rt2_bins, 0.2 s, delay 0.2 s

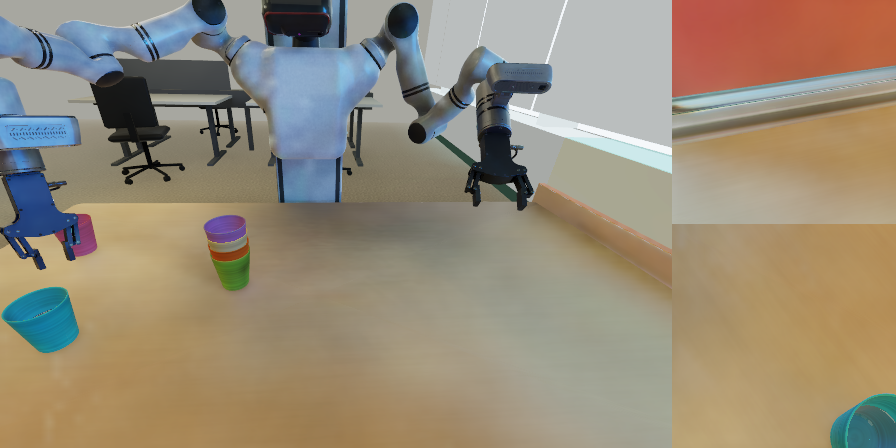R 430 -409 133, 25 13 -96, 81 -57 14, 33. L 421 327 228, 79 -21 -58, -26 -97 0, 64. Camera 857 25 424, -87 6 -48, 6 100 2

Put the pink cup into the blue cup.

0 98 100 132 117 144 193 121 128 128 128 128 128 128 0
